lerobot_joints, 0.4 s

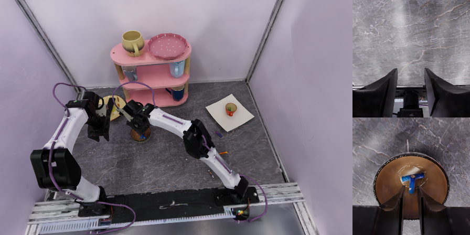R joints 51 142 131 -51 1 0, 345 138 63, 29 38 -88, 79 -62 0, 17. L joints -1 90 78 -68 -1 -1, 278 301 142, 16 1 -99, -1 -100 -1, 40. Camera -176 -25 925, 57 -3 -82, -7 -100 -1
{"right_j1.pos": 51.3, "right_j2.pos": 141.9, "right_j3.pos": 131.0, "right_j4.pos": -51.4, "right_j5.pos": 1.0, "right_j6.pos": -0.1, "right_grip.pos": 20, "left_j1.pos": -1.3, "left_j2.pos": 89.8, "left_j3.pos": 77.7, "left_j4.pos": -68.2, "left_j5.pos": -0.9, "left_j6.pos": -0.6, "left_grip.pos": 46}

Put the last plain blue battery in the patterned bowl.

{"right_j1.pos": 47.6, "right_j2.pos": 132.2, "right_j3.pos": 128.3, "right_j4.pos": -57.5, "right_j5.pos": 1.3, "right_j6.pos": 1.0, "right_grip.pos": 28, "left_j1.pos": -1.3, "left_j2.pos": 89.8, "left_j3.pos": 77.7, "left_j4.pos": -68.2, "left_j5.pos": -0.9, "left_j6.pos": -0.6, "left_grip.pos": 47}
